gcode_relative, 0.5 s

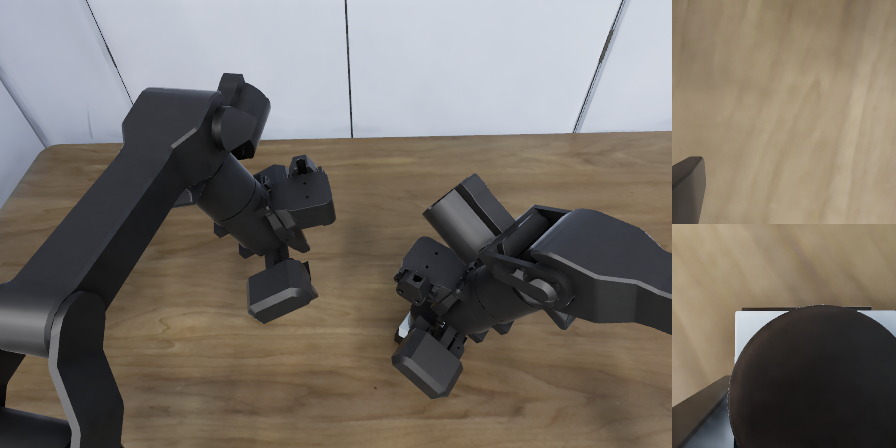R 228 -1 38, 25 38 -89, 84 -54 0, 42. L 266 144 99, 8 -39 -92, -98 -22 1, 66. Camera -65 62 556, 66 8 -75, 5 -100 -6

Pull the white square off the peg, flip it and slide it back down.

T1 G91 G1 X-1.0 Y-1.3 Z-1.1 A0.9 B-0.4 C0.1 S66.4
T2 G91 G1 X0.0 Y0.0 Z0.0 A0.0 B0.0 C0.0 S68.9
